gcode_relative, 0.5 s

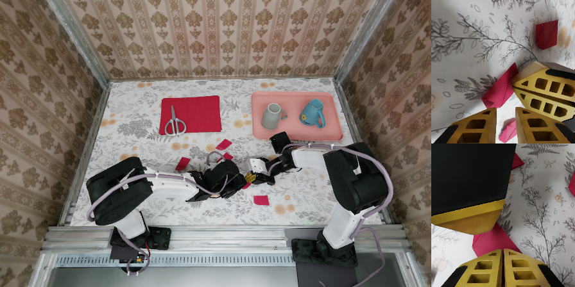R 236 -60 15, -20 74 -64, 97 26 0, 0. L 207 -29 33, 34 -59 -73, 37 -63 68, 14. Camera -93 20 851, 49 6 -87, 8 -100 -2

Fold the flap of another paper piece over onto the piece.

T1 G91 G1 X0.0 Y0.0 Z-0.3
T2 G91 G1 X0.8 Y-1.0 Z-0.4 A0.0 B-0.2 C-0.1 S14.9
